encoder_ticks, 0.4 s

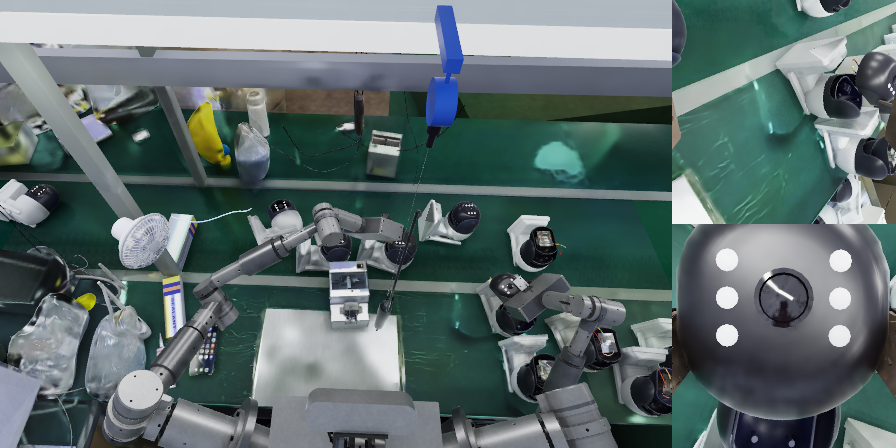R joints 102 -95 -48 -123 29 111 -48, 423 -477 249, 50 9 -86, 57 -79 25, 73. L joints 20 100 -59 -74 -57 65 -50, 529 -133 351, 17 -74 -65, -39 -65 65, 78. Camera -103 36 1376, 55 2 -83, 4 -100 1
3207,965,1503,644,2381,3312,1507,73,2274,3185,1374,1201,1397,2782,1479,78

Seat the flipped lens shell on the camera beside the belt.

3198,1004,1476,643,2268,3379,1596,67,2238,3123,1424,1184,1327,2781,1926,78
